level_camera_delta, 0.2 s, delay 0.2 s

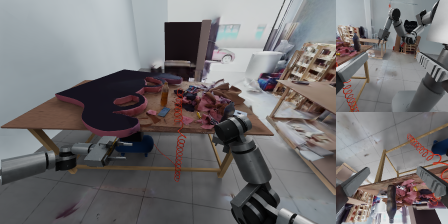R 318 543 416, 16 92 34, -90 0 43, 78. L -195 460 330, 100 0 -7, -7 -10 -99, 78. Base. Camera 716, 0 58 82, 100 0 0

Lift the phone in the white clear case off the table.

R500500500500500500499 L500500500500500500501 B518508500
